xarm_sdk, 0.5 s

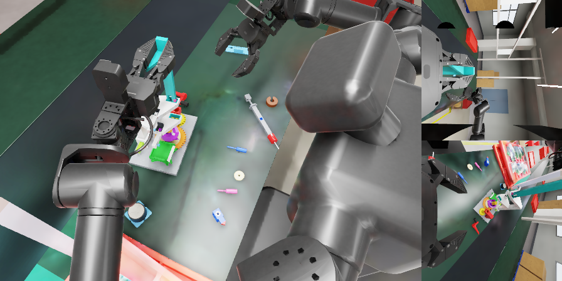R 400 -316 190, 40 58 -71, 83 -56 0, 107. L 447 -87 434, 24 -97 0, -97 -24 -1, 26. Camera 101 321 886, 25 -46 -85, -88 -47 0
right.set_servo_cartesian([399.6, -315.5, 190.3, -179.9, -44.6, 55.5])
right.set_gripper_position(847)
left.set_servo_cartesian([446.7, -87.1, 434.3, -114.4, -89.5, -141.7])
left.set_gripper_position(204)

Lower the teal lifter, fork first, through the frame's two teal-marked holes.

right.set_servo_cartesian([399.5, -315.4, 190.4, -179.8, -44.7, 55.5])
right.set_gripper_position(848)
left.set_servo_cartesian([447.3, -86.6, 395.5, -116.2, -89.5, -139.9])
left.set_gripper_position(0)
